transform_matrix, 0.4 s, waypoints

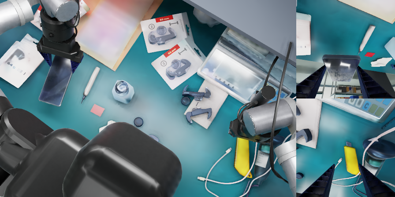R 369 -233 88, 1 0 -100, 33 -94 0, 59. L 241 368 113, -35 -11 -93, 29 -96 1, 74. Camera 87 -59 1286, 18 12 -98, 55 -84 0
right matrix: 0.942 0.335 0.006 0.369 0.335 -0.942 -0.001 -0.233 0.005 0.003 -1.000 0.088; gripper: 0.059
left matrix: 0.892 0.288 -0.348 0.241 0.266 -0.957 -0.111 0.368 -0.365 0.006 -0.931 0.113; gripper: 0.074

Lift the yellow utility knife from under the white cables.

right matrix: 0.892 0.452 0.005 0.371 0.452 -0.892 -0.003 -0.254 0.003 0.005 -1.000 0.040; gripper: 0.057
left matrix: 0.926 0.032 -0.376 0.222 0.030 -0.999 -0.012 0.419 -0.376 -0.001 -0.927 0.055; gripper: 0.033
